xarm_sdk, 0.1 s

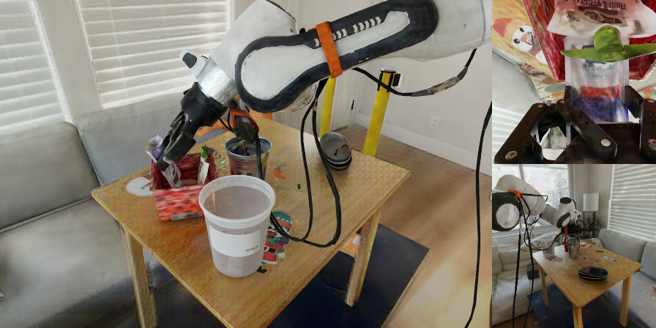R 777 235 118, 50 40 -77, -66 75 -4, 67. Camera 328 590 435, 49 -70 -52, -82 -57 0
arm.set_servo_cartesian([777.1, 235.4, 118.4, -177.2, 39.8, -136.8])
arm.set_gripper_position(644)

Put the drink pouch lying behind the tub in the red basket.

arm.set_servo_cartesian([782.9, 239.5, 105.5, -176.6, 41.1, -137.5])
arm.set_gripper_position(260)
